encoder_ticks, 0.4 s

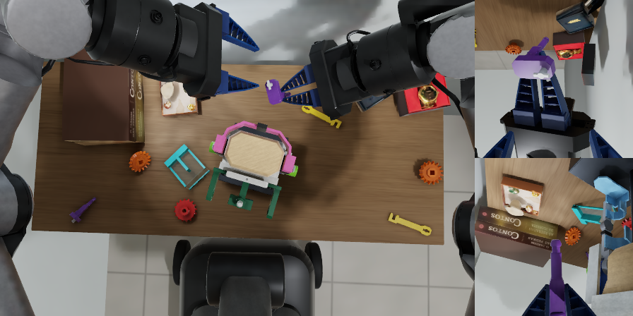R joints -62 -45 28 -73 -97 88 12, 443 -59 282, -5 68 -73, -94 -28 -19, 10. L joints -79 48 -41 -74 111 78 -41, 461 2 377, 0 -70 -71, 100 0 -1, 53. Camera 292 5 858, 6 4 -100, 1 -100 -4
1343,1538,2361,1215,944,3044,2182,10,1151,2600,1578,1205,3316,2930,1583,53

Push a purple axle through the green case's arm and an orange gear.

1334,1529,2352,1198,935,3041,2275,0,1151,2600,1578,1205,3316,2930,1583,54
